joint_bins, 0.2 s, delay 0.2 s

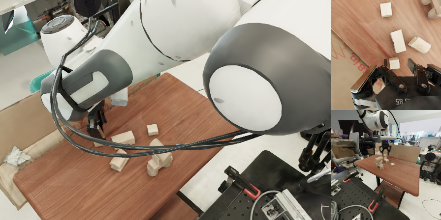R joints 10 39 -2 -95 -5 131 -41, 661 84 62, -5 -9 -99, -80 60 -1, 58. Camera 161 310 736, 49 -45 -75, -68 -73 0

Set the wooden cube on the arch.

125 130 131 129 129 132 121 167
